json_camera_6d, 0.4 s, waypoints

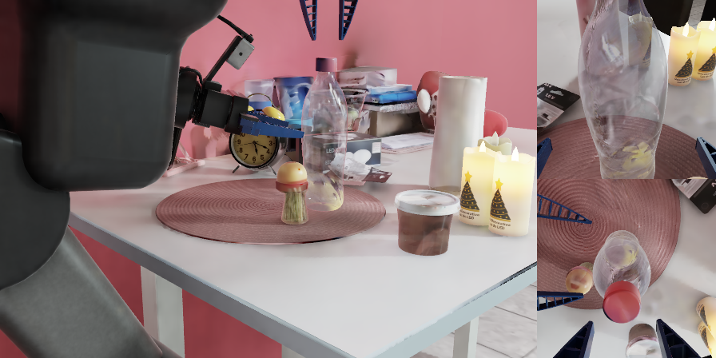R 91 -225 878, 1 97 24, 93 -9 36, 43. L 29 -78 900, 95 21 23, 18 23 -96, 100. Camera 270, 0 -97 -24
{"right": {"position": [0.091, -0.225, 0.878], "rotation": [-0.371, -0.217, 0.903, 0.929, -0.094, 0.359], "gripper": 0.043}, "left": {"position": [0.029, -0.078, 0.900], "rotation": [0.250, -0.951, -0.182, 0.184, 0.232, -0.955], "gripper": 0.100}}

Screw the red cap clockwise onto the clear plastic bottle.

{"done": true}
